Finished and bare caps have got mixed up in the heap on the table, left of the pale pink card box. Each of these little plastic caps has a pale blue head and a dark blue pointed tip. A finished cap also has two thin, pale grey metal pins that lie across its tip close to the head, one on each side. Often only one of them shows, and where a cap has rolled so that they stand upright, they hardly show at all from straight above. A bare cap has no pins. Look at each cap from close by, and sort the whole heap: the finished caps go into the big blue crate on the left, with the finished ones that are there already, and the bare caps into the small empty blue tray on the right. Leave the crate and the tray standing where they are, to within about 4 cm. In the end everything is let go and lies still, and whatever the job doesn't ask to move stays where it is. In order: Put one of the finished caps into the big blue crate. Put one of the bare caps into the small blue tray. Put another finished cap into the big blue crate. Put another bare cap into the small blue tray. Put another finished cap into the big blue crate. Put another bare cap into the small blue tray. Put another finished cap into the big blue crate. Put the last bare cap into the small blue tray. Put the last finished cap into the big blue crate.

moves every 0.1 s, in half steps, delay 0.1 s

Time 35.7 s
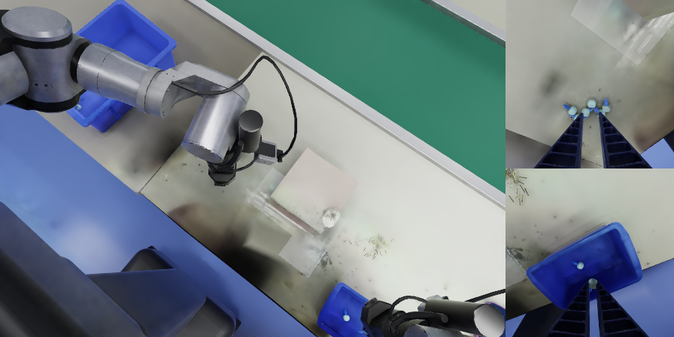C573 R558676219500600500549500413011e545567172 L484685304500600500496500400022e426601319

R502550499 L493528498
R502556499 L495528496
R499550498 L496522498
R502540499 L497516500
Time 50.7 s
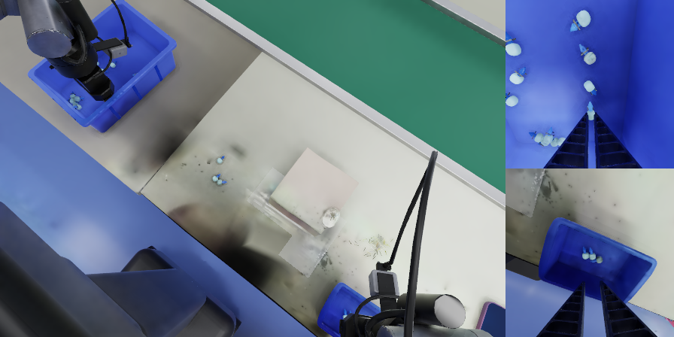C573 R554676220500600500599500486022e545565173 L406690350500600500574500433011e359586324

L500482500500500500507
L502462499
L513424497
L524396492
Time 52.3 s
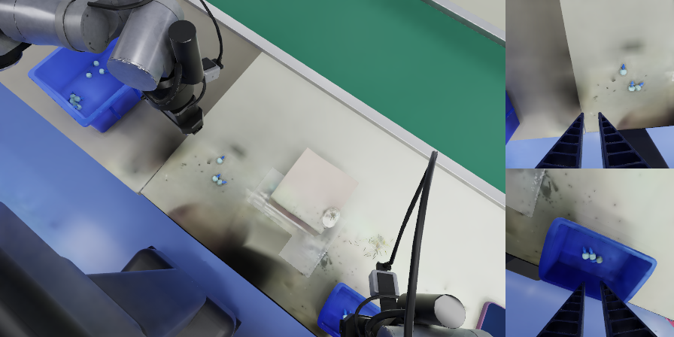C573 R554676220500600500599500486022e545565173 L466667319500600500574500433021e404595331

L569576465
L549574475
L523558490
L506542495
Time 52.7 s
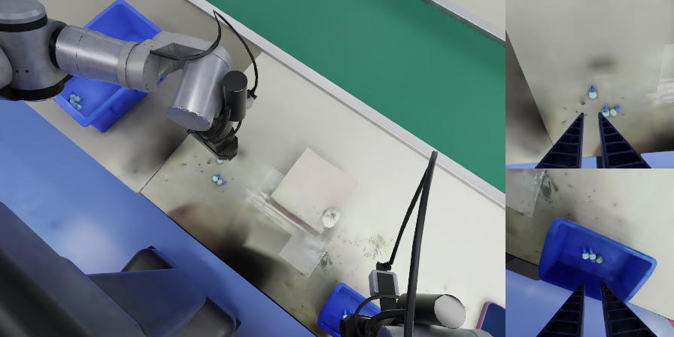C573 R554676220500600500599500486022e545565173 L480681312500600500574500433021e418601324

L501522502
L499508498
L500500500
hold
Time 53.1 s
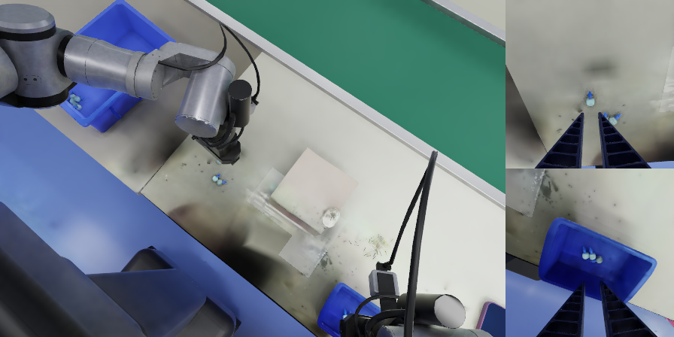C573 R554676220500600500599500486022e545565173 L480685312500600500574500433021e420603322

L500510500
L500522500
L499528498
L497528500
L497522500
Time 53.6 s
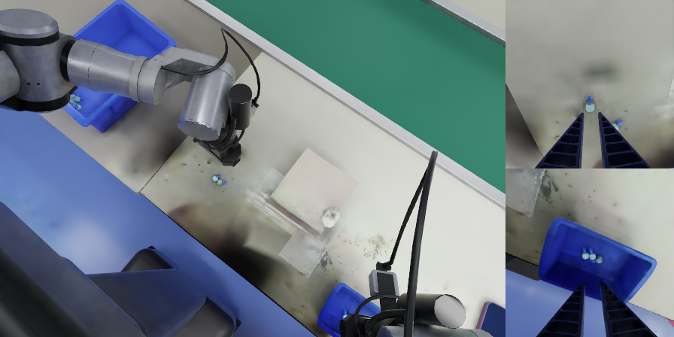C573 R554676220500600500599500486022e545565173 L480689312500600500574500433021e420604321

L497518500
L499510498
L499506498
L500504500500500500486
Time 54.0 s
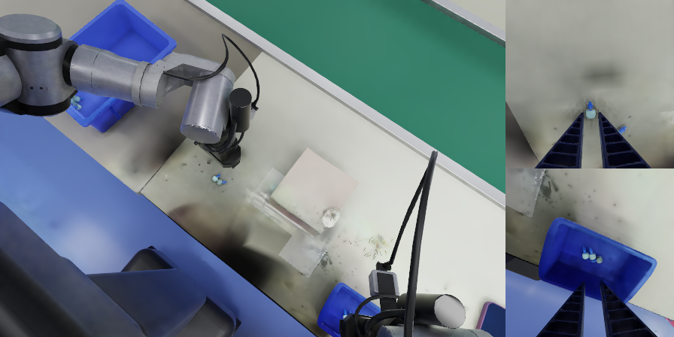C573 R554676220500600500599500486022e545565173 L480692312500600500574500433021e420605320

L500502500500500500486
L499494498500500500494
L499488498
L500464500
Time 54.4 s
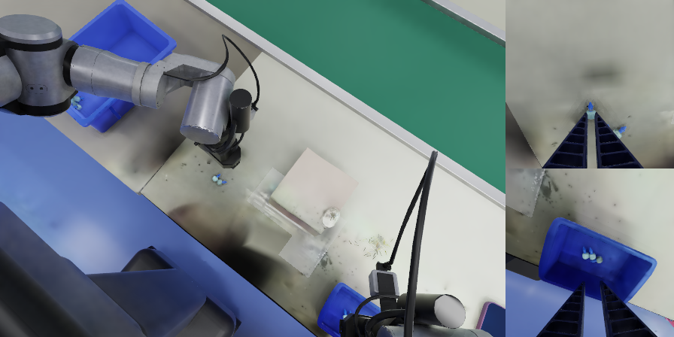C573 R554676220500600500599500486022e545565173 L480692311500600500574500433011e420605320

L501444502
L507436502
L504440502
L504464502
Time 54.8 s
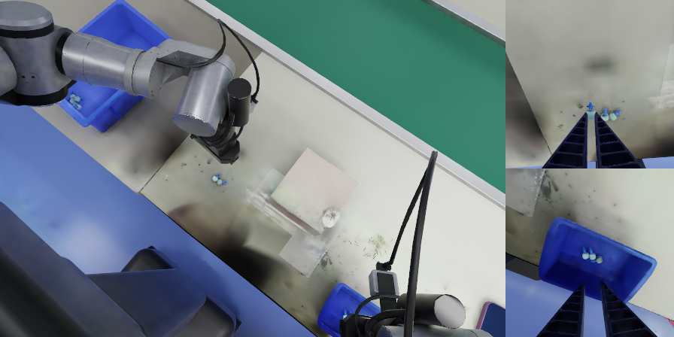C573 R554676220500600500599500486022e545565173 L480682311499600500574501433011e419601322

L503486500
hold
hold
hold
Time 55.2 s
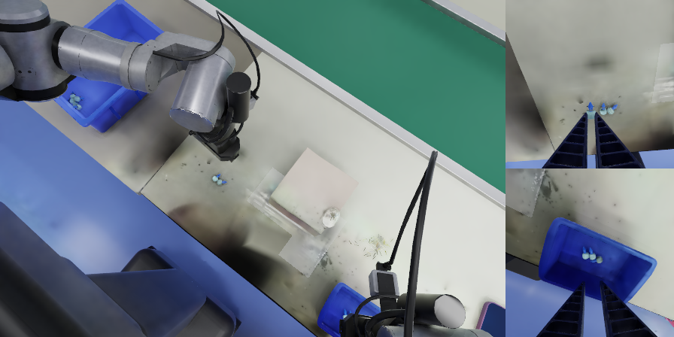C573 R554676220500600500599500486022e546565173 L480679311500600500574500433011e419600324

hold
R487496513500490500500 L495490509
R476494524500482500500 L488484517
R452492552500474500500 L476472534
R434492571500472500500 L464464545
R414494592501468502500 L450460563
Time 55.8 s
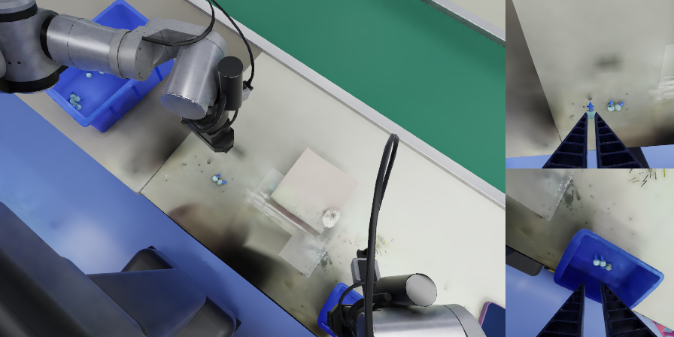C573 R548675227500600499600500500022e546570177 L476675316500600500574500433011e415597327

R409498595500464500500 L441458574
R406500601503462500500 L435462583
R409502598501460502500 L437468582
R409506598500460500500e480580609 L434476581
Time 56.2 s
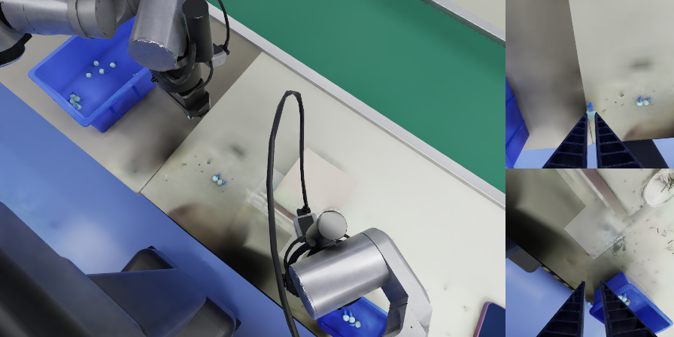C573 R529674246500600500597500526022e547585192 L464667332500600500574500433011e402591333

R413508600502460499500e471570616 L434480584e438462515
R411510597500460500500 L430486587e445466510
R413512597499460498500 L428490591
R413514597499462498500 L429498588
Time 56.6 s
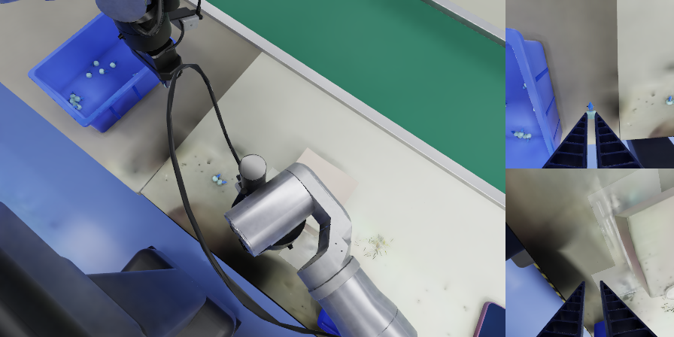C573 R509676267499600500585500553022e541598216 L450662349500600500573500432011e391584335

R416516595500464500500 L429502588
R420520592500466500500 L429512588
R421522591500468497500e427496599 L429520588
R433524577500472497500e432490583 L438528573
